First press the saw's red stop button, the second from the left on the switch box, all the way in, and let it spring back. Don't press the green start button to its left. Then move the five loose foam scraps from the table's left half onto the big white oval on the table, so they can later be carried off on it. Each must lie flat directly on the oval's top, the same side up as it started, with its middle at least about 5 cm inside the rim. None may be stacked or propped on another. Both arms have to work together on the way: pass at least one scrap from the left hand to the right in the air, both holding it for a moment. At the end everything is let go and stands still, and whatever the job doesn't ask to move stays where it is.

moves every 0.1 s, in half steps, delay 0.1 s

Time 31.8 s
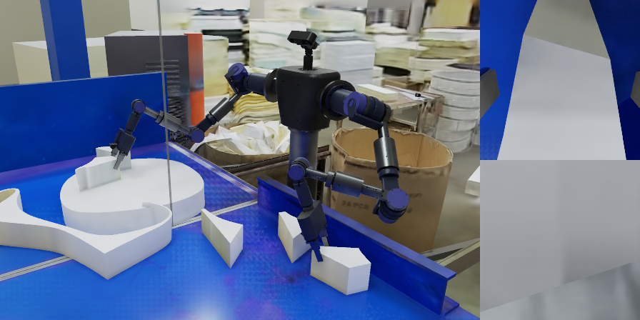C520 R337684739456586475450499587091e438660792 L569708573533593482546501589083e625653569

hold
hold
hold
R500480500 L500500500500498500460
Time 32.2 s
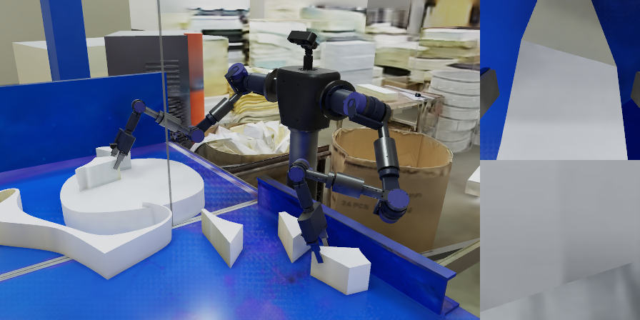C520 R337684739456586475450499587091e438660792 L569709573533593483546501589083e625653569

R500460500 L500500500500498500460
R498438499 L500500500500500500460
R498424499 L500500500500500500460
R507434497 L500500500500500500460
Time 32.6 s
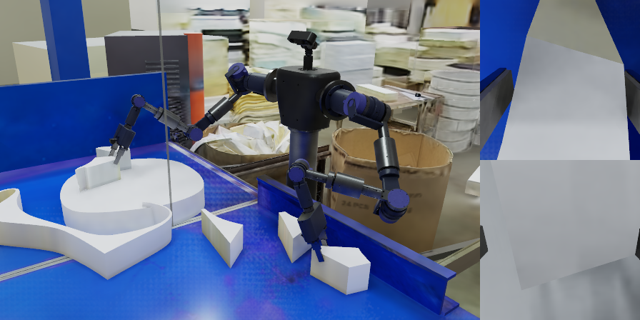C520 R338675737457587474450501586091e436657789 L569709573533593483546500589063e625653569

R513448494500496500500 L500500500500500500460
R539468480497486501500
R566482469496480499500 Le499512509
R586498461494476498500 L498480499e493510507
